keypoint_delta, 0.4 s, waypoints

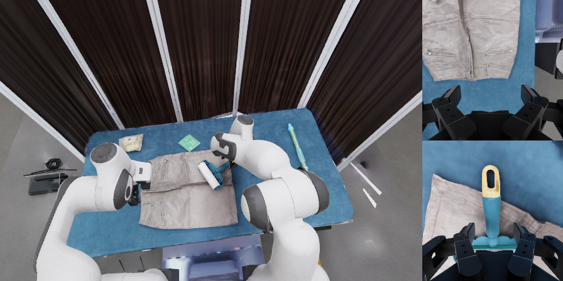R 58 1103 505, -20 97 -13, 53 -1 -85, 55. L -299 868 282, -1 100 1, 5 1 -100, 85. Camera 1181, -2 87 50, 100 2 0

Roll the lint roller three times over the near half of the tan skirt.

R497516500500499495496499503
